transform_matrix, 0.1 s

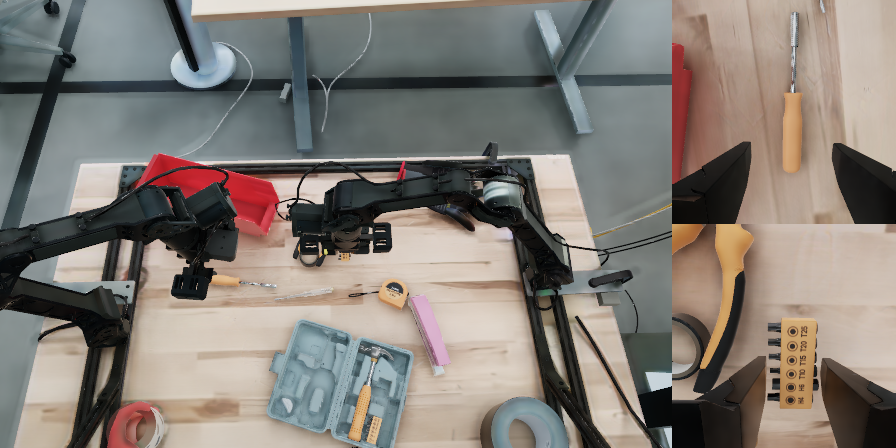R 106 -37 51, 10 -1 -99, -9 -100 0, 27. L 80 228 137, 3 -20 -98, -97 24 -8, 47. Camera -323 53 1052, 44 -7 -89, -14 -99 1
right matrix: 0.990 -0.095 0.101 0.106 -0.095 -0.996 -0.006 -0.037 0.101 -0.004 -0.995 0.051; gripper: 0.027
left matrix: -0.246 -0.969 0.028 0.080 -0.951 0.236 -0.199 0.228 0.186 -0.076 -0.980 0.137; gripper: 0.047

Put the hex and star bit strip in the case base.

right matrix: 0.988 -0.124 0.094 0.078 -0.124 -0.992 -0.008 -0.031 0.094 -0.004 -0.996 0.051; gripper: 0.000
left matrix: -0.245 -0.969 0.028 0.080 -0.952 0.234 -0.199 0.228 0.186 -0.075 -0.980 0.137
